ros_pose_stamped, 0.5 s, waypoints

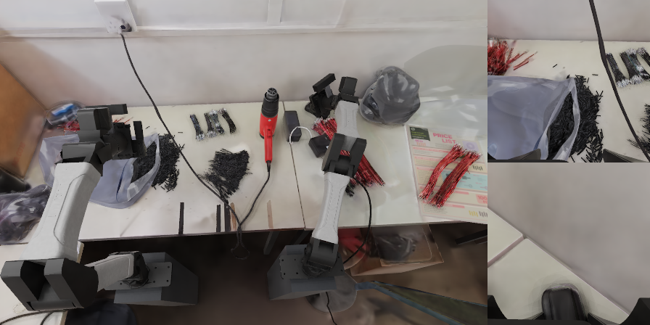R 644 -409 20, 71 39 -59, 56 -81 14, 50. L 331 270 216, 71 0 -70, 1 -100 1, 74. Camera -109 -43 877, 50 -3 -87, -6 -100 1
right_pose: {position: {x: 0.6438, y: -0.4088, z: 0.0202}, orientation: {x: -0.841, y: -0.296, z: -0.446, w: 0.073}}
right_gripper: {position: 0.0499}
left_pose: {position: {x: 0.3309, y: 0.2700, z: 0.2156}, orientation: {x: 0.923, y: 0.009, z: 0.386, w: 0.004}}
left_gripper: {position: 0.0740}

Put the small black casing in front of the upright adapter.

right_pose: {position: {x: 0.6376, y: -0.4101, z: 0.0684}, orientation: {x: -0.826, y: -0.292, z: -0.474, w: 0.086}}
right_gripper: {position: 0.0078}
left_pose: {position: {x: 0.3309, y: 0.2697, z: 0.2156}, orientation: {x: 0.923, y: 0.009, z: 0.385, w: 0.004}}
